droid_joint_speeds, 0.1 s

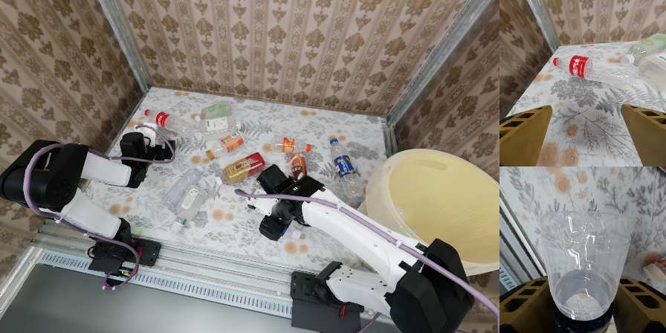R joints 46 72 48 -55 -3 -22, 148 -128 87, 8 16 -98, 94 -34 2, 60. L joints -1 90 21 45 -8 3, 377 348 73, 88 19 -43, 17 -98 -10, 94. Camera -92 -100 751, 53 10 -84, 19 -98 0

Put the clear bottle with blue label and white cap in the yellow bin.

[0.04, 0.08, -0.04, 0.04, -0.03, 0.01, 0.79, 0.00, 0.00, 0.00, 0.00, 0.00, 0.00, 0.00]
